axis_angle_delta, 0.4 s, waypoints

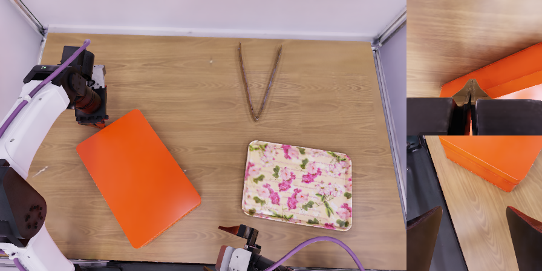R 102 -29 142, 32 86 -40, 94 -35 1, 86. L 412 295 54, 14 4 -99, 11 -99 -3, 0. Camera 171 3 752, 29 1 -96, 3 -100 0

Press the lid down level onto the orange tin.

right rotation: 0.41 0.82 -0.41 0.1; gripper: 8.6
left position: 0.1 -1.0 6.0; rotation: -0.41 -0.89 -0.20 2.2
